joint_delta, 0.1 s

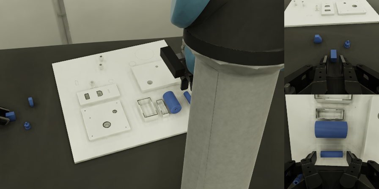R joints -194 -75 125 -140 -90 -116, 480 -238 33, 0 0 -100, 98 19 0, 63. L joints -171 -59 119 -145 -140 97, 500 277 26, 6 -76 -65, -100 -8 1, 24. Camera -126 4 716, 67 -12 -73, -17 -98 0

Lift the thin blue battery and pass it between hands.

R501507502491500501499 L500500500500500500499
